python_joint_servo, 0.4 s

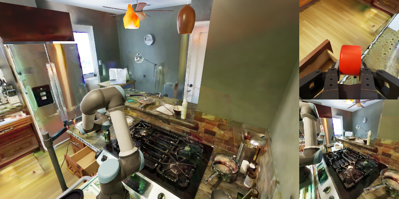R joints -289 -118 -115 -11 123 -51, 197 586 311, -39 53 -75, 77 63 4, 28. Camera -321 -493 1070, 75 53 -39, 57 -82 0
arm.servo_j([-5.036, -2.053, -2.002, -0.198, 2.141, -0.890])
arm.gripper.move(0.028)

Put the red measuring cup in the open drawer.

arm.servo_j([-4.880, -2.100, -2.049, -0.132, 2.104, -0.951])
arm.gripper.move(0.000)
